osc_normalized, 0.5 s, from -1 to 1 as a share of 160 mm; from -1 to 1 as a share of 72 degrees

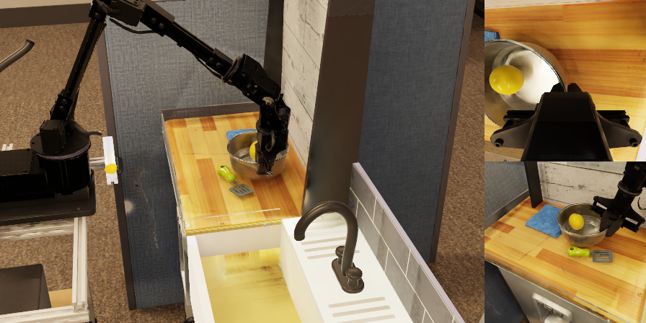R 345 -52 47, 1 23 -97, -3 -97 -23, 4. Camera 108 -1022 673, 17 83 -53, 98 -20 0

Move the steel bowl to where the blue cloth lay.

[-0.402, 0.531, 0.072, 0.000, 0.003, 0.000, 1.00]
